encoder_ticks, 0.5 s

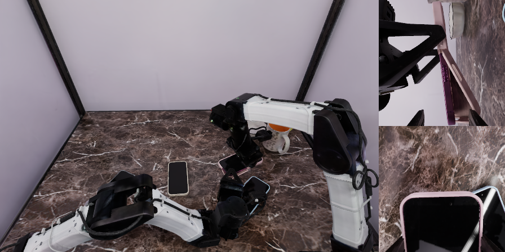R joints 43 119 99 -77 20 107, 322 -206 97, 12 -32 -94, -92 -40 2, 75. L joints -81 149 95 48 -69 87, 247 -140 88, 98 -20 -4, -4 4 -100, 46. Camera -174 -5 666, 77 0 -64, -1 -100 -1
2535,3397,3178,1171,2270,3264,75,1122,3741,3129,2591,1261,3034,46

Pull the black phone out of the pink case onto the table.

2537,3394,3176,1165,2272,3256,55,1131,3718,3150,2520,1258,3006,0
